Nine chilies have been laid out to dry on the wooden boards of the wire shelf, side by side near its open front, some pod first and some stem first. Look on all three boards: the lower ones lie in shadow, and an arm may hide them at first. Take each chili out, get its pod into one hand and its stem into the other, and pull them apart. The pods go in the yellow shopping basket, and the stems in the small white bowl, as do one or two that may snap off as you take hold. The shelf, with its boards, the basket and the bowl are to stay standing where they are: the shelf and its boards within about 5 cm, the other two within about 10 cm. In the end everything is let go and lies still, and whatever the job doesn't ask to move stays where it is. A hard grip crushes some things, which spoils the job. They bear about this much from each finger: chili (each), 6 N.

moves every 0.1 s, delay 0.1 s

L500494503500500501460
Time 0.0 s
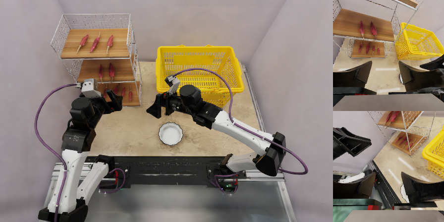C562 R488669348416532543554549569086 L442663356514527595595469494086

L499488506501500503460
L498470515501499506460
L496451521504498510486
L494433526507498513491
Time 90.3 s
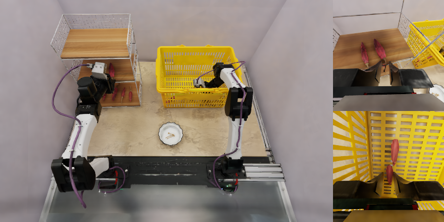C562 R561734402446584494491501600034 L434673390520520596598496480019

L501503498499499500491
L499503499
L499502499
L499501499
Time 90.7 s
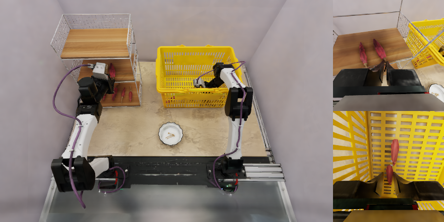C562 R561734402446584494491501600034 L435674390521520596598496480007

L499501499
L499501499
L499501499
L500501499
L500501499
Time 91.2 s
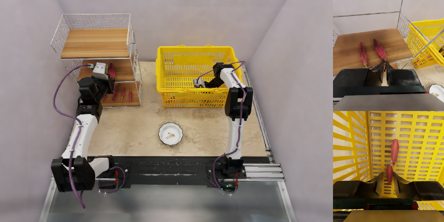C562 R561734402446584494491501600034 L435674390520520596598496480007

L500501499
L499501499
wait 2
R497493500500502502500 L500500499
R494485501500503503500 L499498498
R490471501500505507524 L499495497
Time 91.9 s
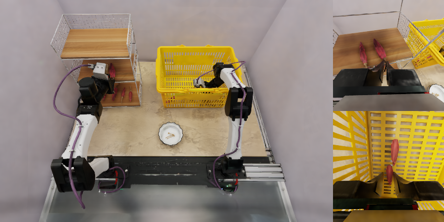C562 R561734402446584495491501600034 L435674390520520596598496480007

R486460502500508510524 L499492496
R483455500499509511518 L499489496
R482453498498510512500 L499485495
R482454497497510513500 L499481493
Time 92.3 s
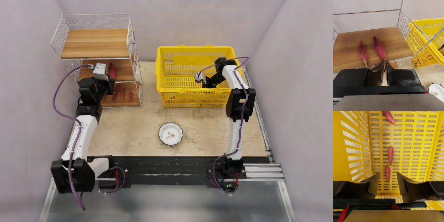C562 R558722404441580501496497600058 L435674389520522596598496481007

R481456497497510513500 L499477492
R485468496496508511500 L499476494
R485468496497507511500 L501475491504503500500
R485465496497507511500 L503475488505505501500
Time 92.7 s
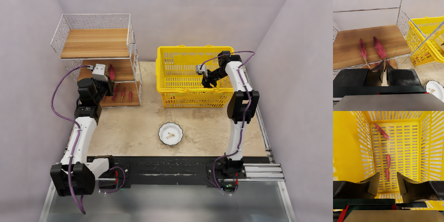C562 R554710404434575506504495600058 L435674386520524595598496481007

R484459496498508512500 L506472484507507501500
R486465497498507510500 L505472486508507501500
R486463494499506511500 L507475484508509502500
R485463492499505511500 L508481482506510502500
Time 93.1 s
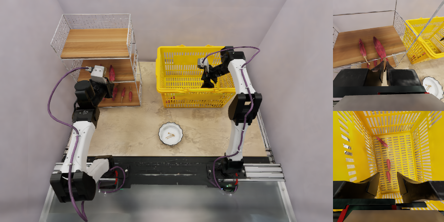C562 R551697403428568511511495599058 L437670381524522595597496477007

R484460491498505512500 L510486478505511502500
R486468493498504510500 L509489481504509502500
R486467490499504510500 L510493479504511502500
R485468484499503509500 L511497477503512502500
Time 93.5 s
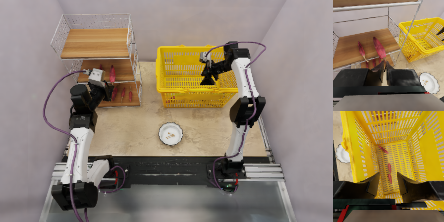C562 R548686401423562515515495599058 L439666375530518594595497470007

R485469482498502509500 L511500476502512502500
R484470477499501509500 L515500469502514502500
R484475474498500509500 L519500464503516502500
R484482468496498508500 L522505461502519502500
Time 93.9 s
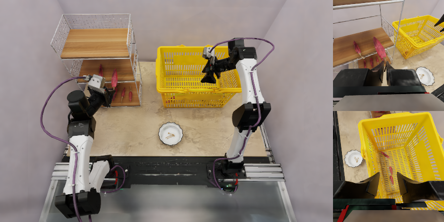C562 R547673395420556519519493598058 L442666367539516591592499461007

R484484466497497507500 L524508460501520502500
R483491463497495506500 L528512463500523502500
R483499459496494505500 L531515465499524502500
R484507458496493504500 L534520469498527502500
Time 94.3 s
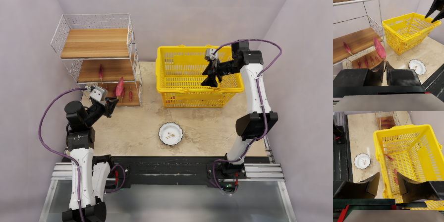C562 R544666383417552519517493598058 L448667355553514584584501446007

R485512459496491504500 L537520471498529502500
R486519461497490503500 L539519475498531502500
R487523463497490502500 L541518477499532502500
R488529463497489501500 L540518480499532502500
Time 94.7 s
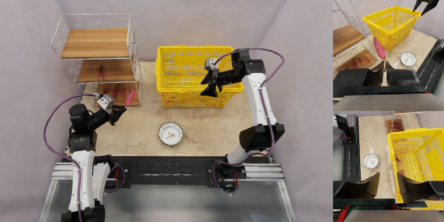C562 R542666369415551512511495599058 L457673347571517568569501428007

R488531464497489501500 L538519483499531501500
R488533466498489501500 L537519483500530501500
R488536467497489501500 L536518482501530500500
R488537470498489501500 L536515481502530500500
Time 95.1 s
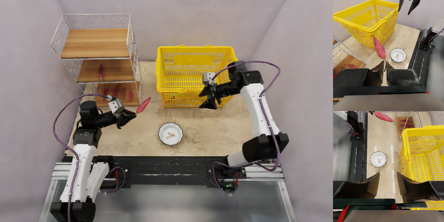C562 R540672357415552505504497600058 L467680343585521548549498413007

R488538473498489501500 L535513481504531499500
R487540475498489501500 L535513480504531498500
R486540476498489501500 L534513479504531497500
R486540477499490501500 L533512479504530496500
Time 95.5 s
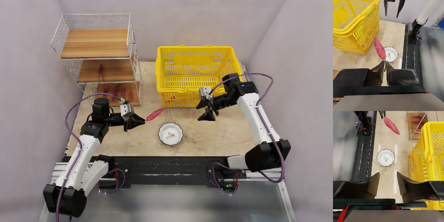C562 R538683344415553494493500600058 L479687337595524519520495402007

R486536480499491501500 L531510481505527495500
R488530485499492501500 L525506484505523495500
R486524490499494501500 L521504486505519495500
R485521493499495501500 L518499488505517494500
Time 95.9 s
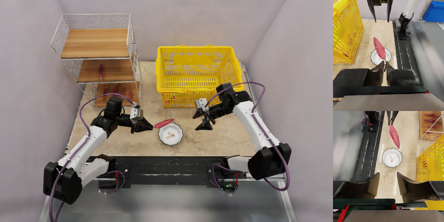C562 R536690336416553487485500599058 L487694332597524497499493400007

R485520493498496500500 L516498489504516494500
R486517495498498500500 L514498491503514494500
R488517497497499500500 L512496492503512494500
R491517498496500499500 L511492494503511494500
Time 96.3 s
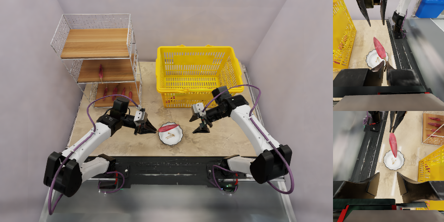C562 R532693333416552484480497598058 L491697329596524485486494401007

R490515500496500499500 L511492494503510494500
R489514500496500499500 L511492494502510494500
R488513500496500498500 L511491494503510494500
R490514500496500498500 L509490495503509494500
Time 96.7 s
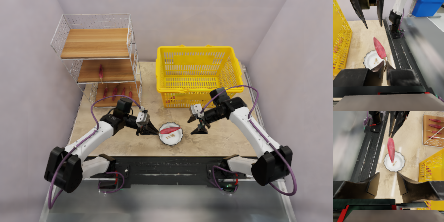C562 R530694332416551484479497598058 L493699327595523480481494402007

R494514502496501498500 L507488497503508494500
R496515503496501497500 L505487499502506494500
R498515502496501497500 L505486499502506494500
R498515502497501497500 L505485499502505494500
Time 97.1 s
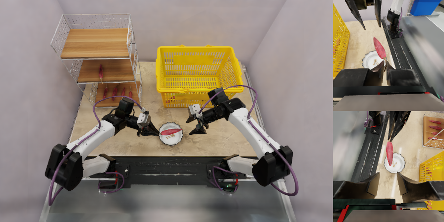C562 R528694332415551483479498598058 L494700326595523477478495403007

R498515502497500497500 L505485499502505494500
R498513502497500497500 L504486499502504495500
R499509503498500498500 L503489500501503496500
R499507502 L502494500
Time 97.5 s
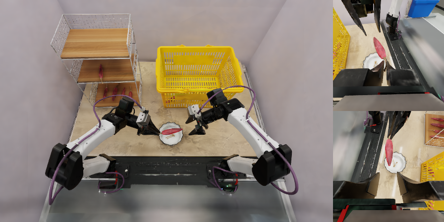C562 R528695332416552483479499598058 L495698326595520475475496403007

R500504500
hold
hold
hold
